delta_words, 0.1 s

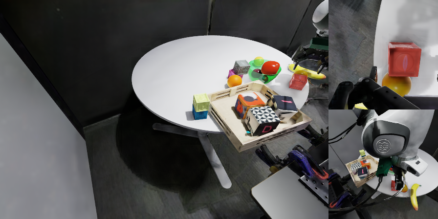R 626 456 648, 0 100 1, -87 -1 50, 88. Camera 546, -6 71 70, 100 8 0

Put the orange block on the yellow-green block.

R left 1 down 25 away 1 tipaway 0 open 1
